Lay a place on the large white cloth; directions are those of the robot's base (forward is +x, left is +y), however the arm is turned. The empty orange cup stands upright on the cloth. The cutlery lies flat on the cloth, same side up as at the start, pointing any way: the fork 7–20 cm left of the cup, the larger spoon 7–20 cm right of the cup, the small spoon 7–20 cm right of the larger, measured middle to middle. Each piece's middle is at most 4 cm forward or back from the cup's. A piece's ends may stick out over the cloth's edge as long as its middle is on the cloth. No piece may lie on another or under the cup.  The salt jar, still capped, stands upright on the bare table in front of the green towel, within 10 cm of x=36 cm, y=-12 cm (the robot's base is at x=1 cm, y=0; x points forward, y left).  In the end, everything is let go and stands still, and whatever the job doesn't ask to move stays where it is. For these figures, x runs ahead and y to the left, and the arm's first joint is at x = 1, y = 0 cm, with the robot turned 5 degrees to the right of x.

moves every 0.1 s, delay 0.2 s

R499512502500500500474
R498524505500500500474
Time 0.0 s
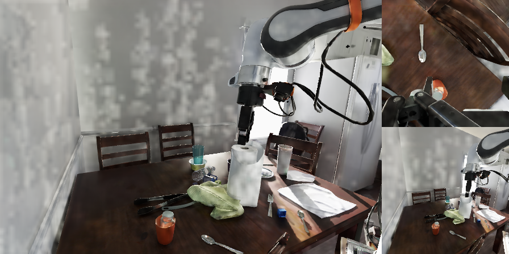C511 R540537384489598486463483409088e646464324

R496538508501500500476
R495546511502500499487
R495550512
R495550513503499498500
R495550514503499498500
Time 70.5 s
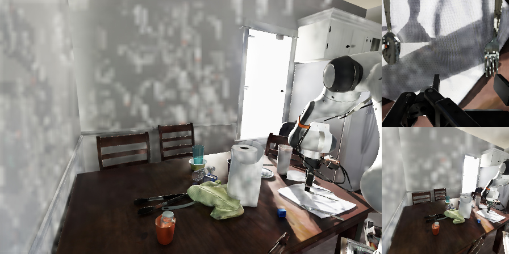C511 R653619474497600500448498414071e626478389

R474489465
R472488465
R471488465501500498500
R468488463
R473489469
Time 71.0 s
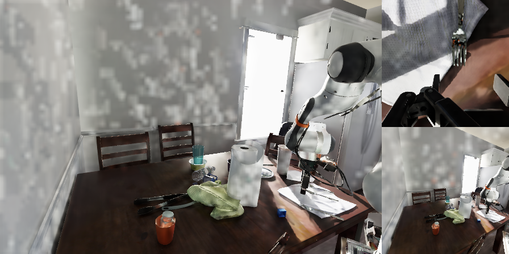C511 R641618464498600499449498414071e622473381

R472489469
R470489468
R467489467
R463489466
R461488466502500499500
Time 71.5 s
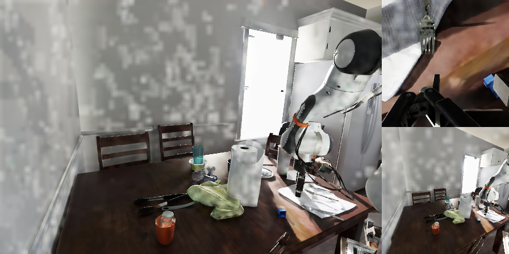C511 R631616455498600499450498413071e620469373

R460488467
R460488468
R459489468
R460489469
R459490471
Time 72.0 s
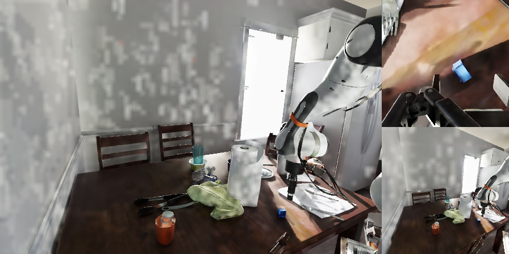C511 R614614444499600498451498413071e618465364

R459490472502500500500
R459490473
R459490474
R458491475
R459491475
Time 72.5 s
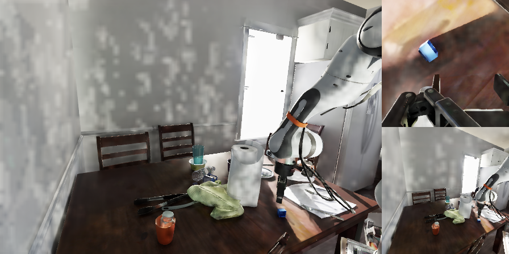C511 R599612436499600498452498412071e617463358

R458491476
R458491477502500499500
R459492478
R459492479
R458492480
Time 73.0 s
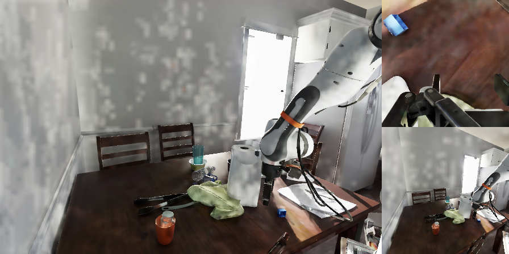C511 R582610429498600499453499412071e615462353

R458492482
R457491484
R456491486500500499500
R457492487
R456494488
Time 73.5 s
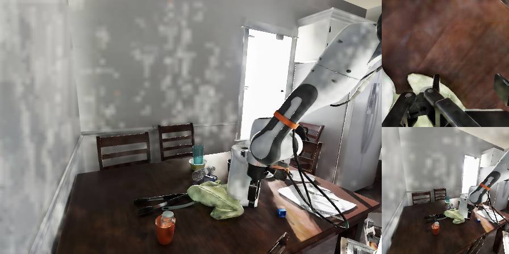C511 R563608421497600501454500411071e612462351

R455496490
R454498491499501497500
R453499492499501497500
R452500493499501497500
R453500494498501497500
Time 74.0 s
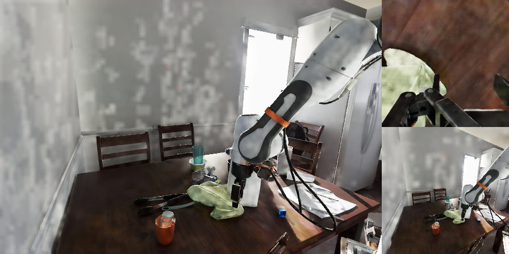C511 R545605417497600502455500411071e608463351

R453501495498501497500
R452501496499500497500
R452501496499500497500
R452501495499501497500
R451501495499501497500
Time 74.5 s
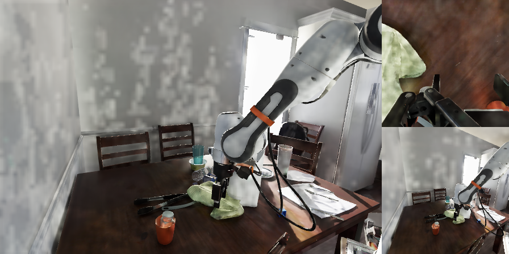C511 R529603414497600501456499410071e603465354

R452501496499501497500
R451501496500501497500
R451502497500501497500
R451502497500501497500
R451503497499501497500
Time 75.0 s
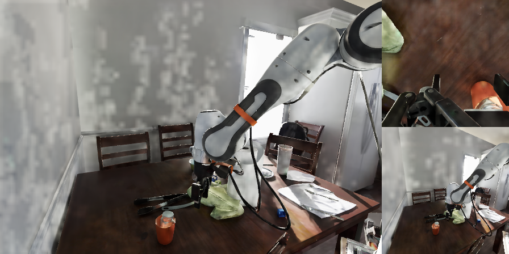C511 R511602410496600501457499410071e595468358

R452504497500501496500
R455505498500501496500
R464505500500501497500
R470508501500501497500
R476510502500502497500
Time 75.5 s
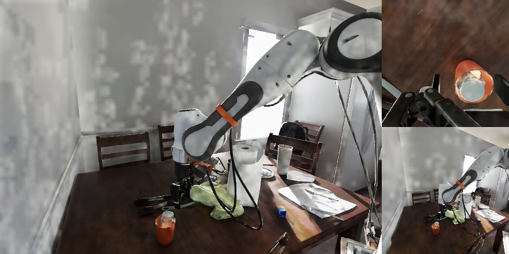C511 R494601407497600500458499409071e587473362

R480511502501502497500
R483510502501502497500
R486509502501501497500
R488507502501501496500
R490506503501501496500
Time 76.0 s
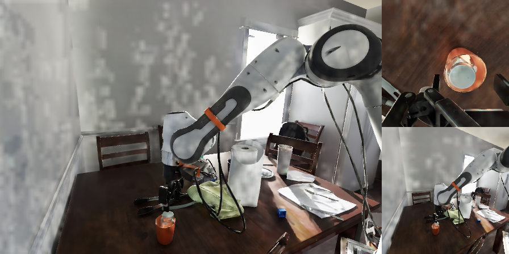C511 R485604406496600500458498409071e581478365

R490506503501502497500
R491506503501502497500
R493506503501502497500
R496505503501502497500
R498504503501501497500
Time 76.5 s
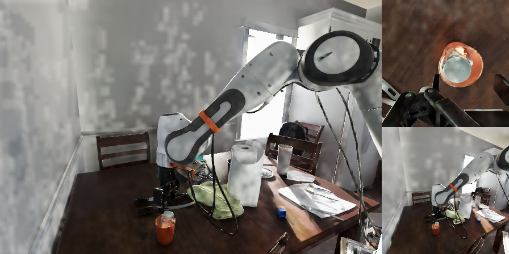C511 R481605406497600499458498409071e578480366

R500503503501501497500
R501503503501501497500
R501502503501501497500
R502502503501501497500
R501502503501501497500
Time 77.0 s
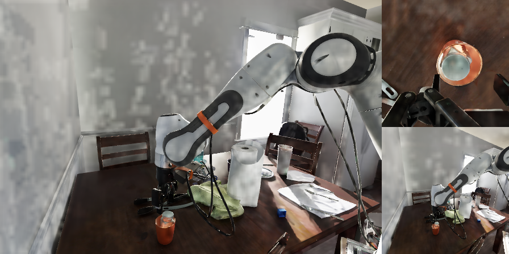C511 R480606406497600499458498409071e577481366

R500502502
R500501502
hold
hold
hold
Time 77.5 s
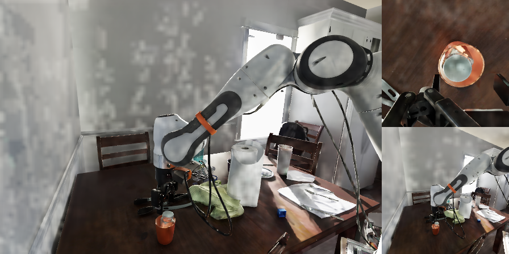C511 R480606406500600500457499410071e576482366

hold
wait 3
R503508501
R505514503
R506519504
R505521504
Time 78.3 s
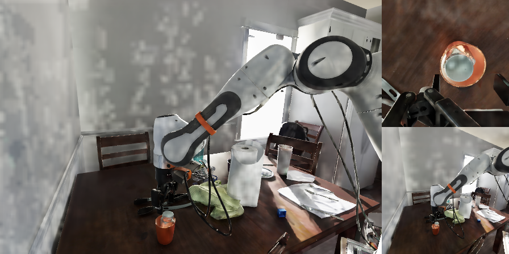C511 R480607407500600500457500410071e576482367

R503519503
R501514502
R499512501501500503500
R498511501501500503500
R498511501501499503500
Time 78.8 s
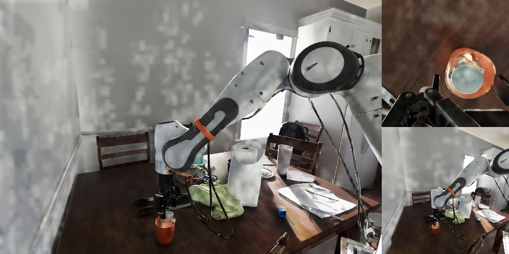C511 R483612408502600499456500410071e574484368

R499512500501499503500
R498511500501500503500
R498508500501500503500
R498506500501500503500
R498504500501500503500
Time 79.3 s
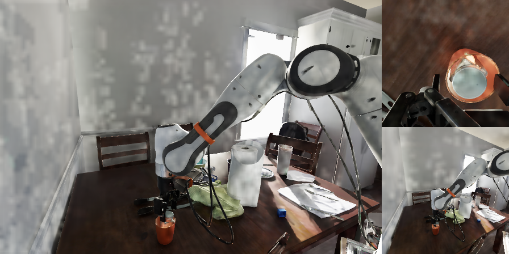C511 R483615408502600499457500410071e574485369

R499503500501500503500
R499503500
R499503500
R500502500
hold
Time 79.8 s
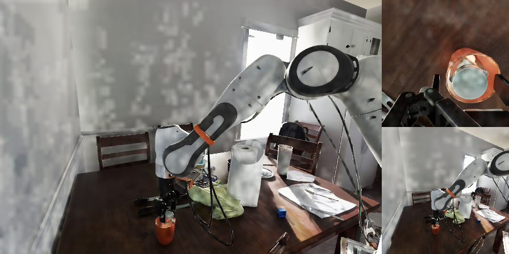C511 R482616408501600500457500410071e573486369

hold
hold
R501498500
R501498500
R501498500
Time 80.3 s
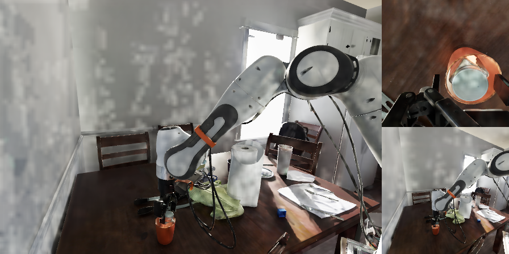C511 R482617408499600500457500410071e573486369

R501498500
R501498500
R501498500
R501498500
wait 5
R501500500500500500460
R501500500500500500460
R500500500500500500460
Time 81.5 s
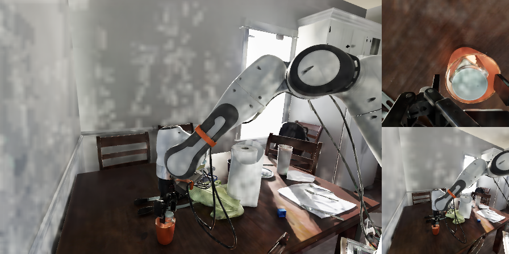C511 R482616408499600500457500410070e574485369

R500500500500500500460
R500500500500500500460
R500500500500500500460
R500500500500500500460
R500500500500500500460
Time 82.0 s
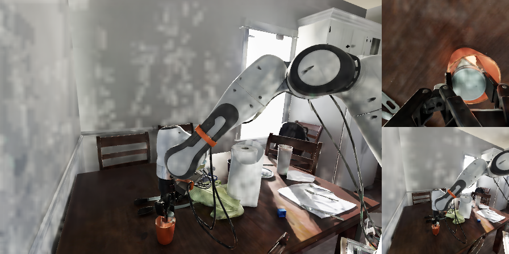C511 R482616408499600500457500410044e574485369

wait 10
R500494500
R500488500
R500476500
R500465499
R500450498
R501440496
R505430495
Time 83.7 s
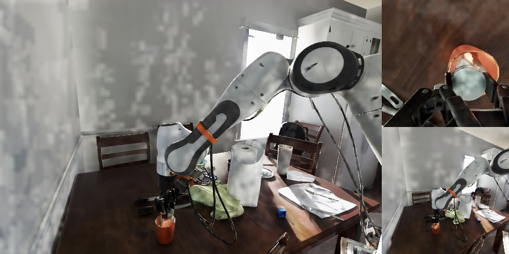C511 R482612409499600501456501410044e576483367

R508423494
R521438493497502500490
R532455493496503500490
R543477492496504501490
R550492492496504501490
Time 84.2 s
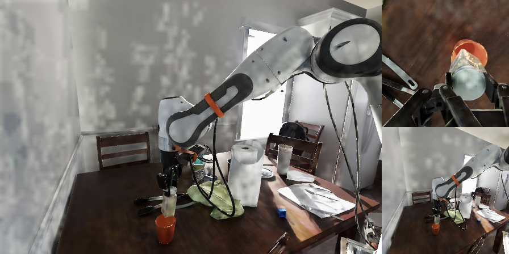C511 R486588411500600504454503411044e585474361

R552500492496504501490
R549502493497505502490
R547503495497505504490
R545503496498505504490
R544503496498505505490
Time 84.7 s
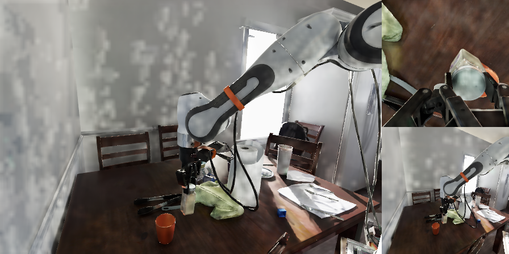C511 R504588410503600502447503415044e595468356

R544503497499505505490
R543504497499505505490
R543505498499505505490
R542506498499505505490
R541506499499505505490
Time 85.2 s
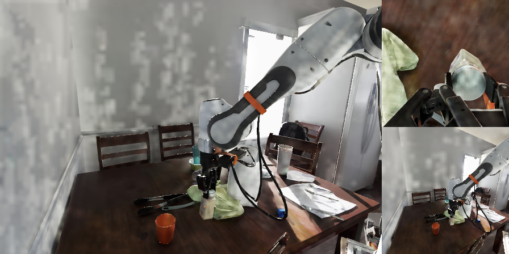C511 R524594410502600501439502421044e604464351

R540507500499505504490
R539508500499505504490
R538511501499505505490
R537513501499505505490
R535516502500505505490
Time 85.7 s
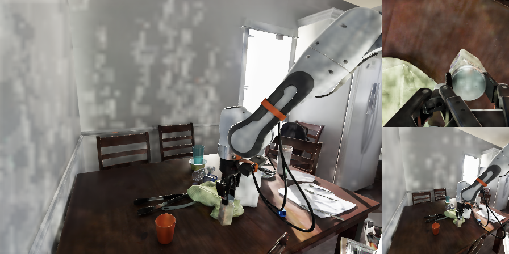C511 R540599410502600501433502426044e610462348

R531517503500505505490
R520512503500503504490
R511513504500501504490
R503512505500500504490
R499514506500499504490
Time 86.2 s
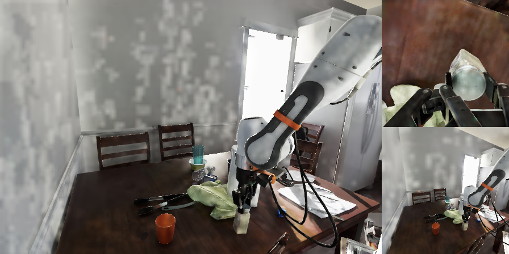C511 R554607409501600500427501431044e612462347

R498515507500499503490
R497514508500499503490
R496511509500499503490
R495509509500499503490
R494509510
